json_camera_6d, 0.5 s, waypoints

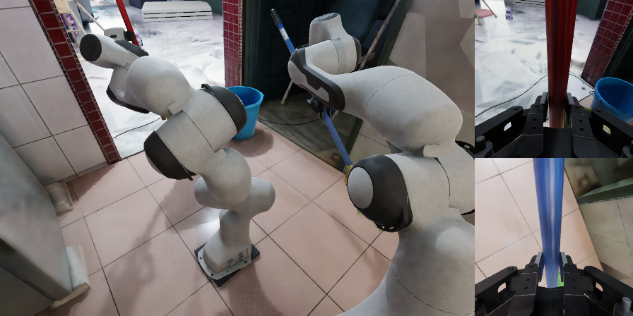R 324 -166 867, 27 65 71, 93 -36 -3, 20. L -382 -379 941, 3 -26 97, 99 -10 -6, 21. Camera 917, 0 -76 -65
{"right": {"position": [0.324, -0.166, 0.867], "rotation": [-0.236, -0.671, 0.703, 0.933, -0.358, -0.028], "gripper": 0.020}, "left": {"position": [-0.382, -0.379, 0.941], "rotation": [-0.109, -0.960, -0.256, 0.994, -0.098, -0.055], "gripper": 0.021}}

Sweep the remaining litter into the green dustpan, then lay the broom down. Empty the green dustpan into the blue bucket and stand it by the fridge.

{"right": {"position": [0.431, -0.024, 0.889], "rotation": [-0.217, -0.446, 0.868, 0.809, -0.580, -0.096], "gripper": 0.000}, "left": {"position": [-0.317, -0.516, 1.060], "rotation": [-0.053, -0.971, -0.234, 0.998, -0.048, -0.026], "gripper": 0.000}}
